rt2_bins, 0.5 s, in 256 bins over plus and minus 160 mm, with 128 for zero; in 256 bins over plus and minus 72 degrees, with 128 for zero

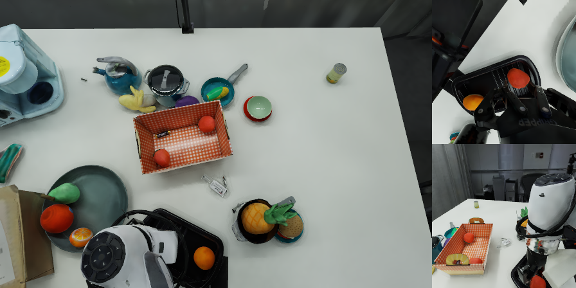R 415 174 37, -1 0 -100, 79 61 0, 58. Camera 450 0 782, 29 -3 -96, -11 -99 0

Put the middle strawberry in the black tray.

0 128 128 138 128 128 128 74
